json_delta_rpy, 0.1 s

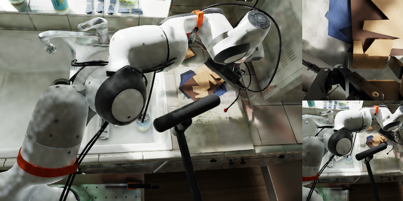R 508 -616 24, 10 -16 -98, 75 66 -3, 75. Camera 29 -212 740, 42 -11 -90, -1 -99 11

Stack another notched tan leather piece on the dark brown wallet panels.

{"arm": {"grip": 0.83}}
